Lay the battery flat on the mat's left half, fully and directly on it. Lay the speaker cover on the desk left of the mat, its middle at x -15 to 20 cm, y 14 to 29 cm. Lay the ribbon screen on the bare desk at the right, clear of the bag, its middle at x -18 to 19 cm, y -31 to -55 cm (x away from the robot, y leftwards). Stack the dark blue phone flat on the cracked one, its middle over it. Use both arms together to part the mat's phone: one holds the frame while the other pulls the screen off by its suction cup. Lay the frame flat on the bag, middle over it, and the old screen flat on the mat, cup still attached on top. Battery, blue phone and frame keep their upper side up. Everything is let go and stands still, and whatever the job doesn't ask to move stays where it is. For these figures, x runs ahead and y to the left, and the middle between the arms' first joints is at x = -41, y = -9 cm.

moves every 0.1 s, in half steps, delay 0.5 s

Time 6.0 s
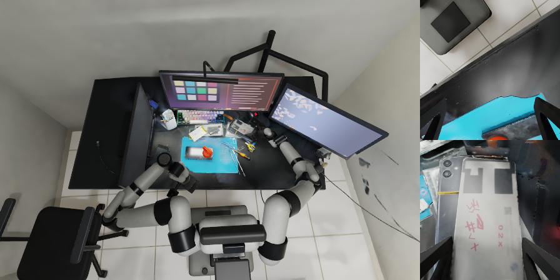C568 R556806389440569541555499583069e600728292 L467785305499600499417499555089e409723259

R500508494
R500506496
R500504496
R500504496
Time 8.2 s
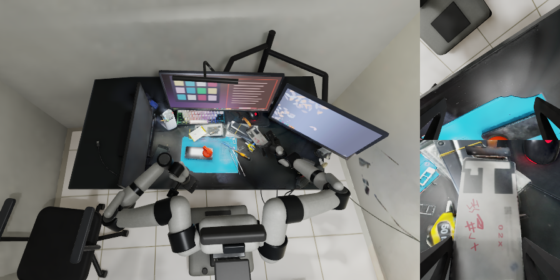C568 R579801362465569563588501548069e613705275 L467785305499600499417499555089e409723259

R508488506504504498500
R500492508
R500492508
R502492508
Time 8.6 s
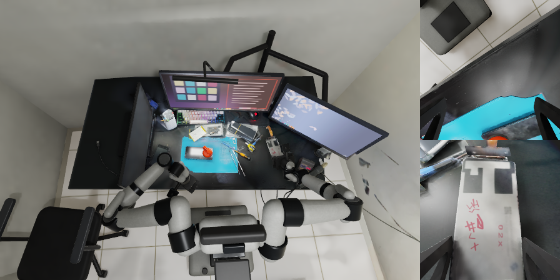C568 R597801346488572568598500518069e616698267 L467785305499600499417499555089e409723259

R502492508
R502494506
R500496504
R500498504
hold
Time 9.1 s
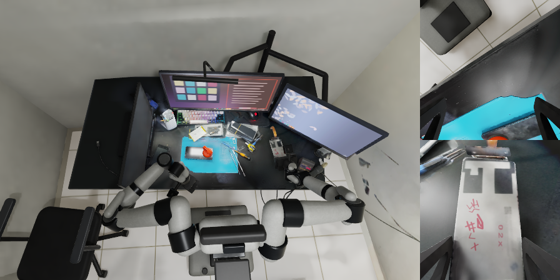C568 R598800346489572569599499517069e616696265 L467785305499600499417499555089e409723259

hold
hold
hold
R502524500
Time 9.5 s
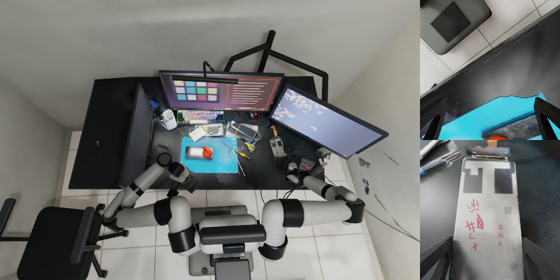C568 R598799347489571569599499516069e616697266 L467785305499600499417499555089e409723259

R500548500
R500560496498500502500
R500550496
R500532502
R498520504
R498512502502498500522
R500506502502498500522
R500504500500498500514
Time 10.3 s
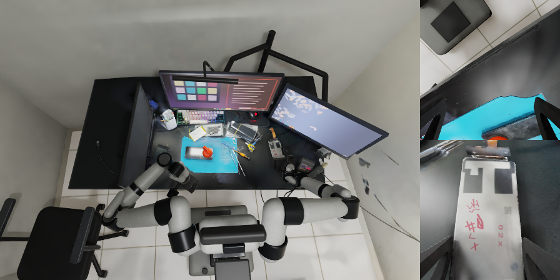C568 R598808346489572569599500515069e615702269 L467785305499600499417499555089e409723259

hold
hold
hold
hold
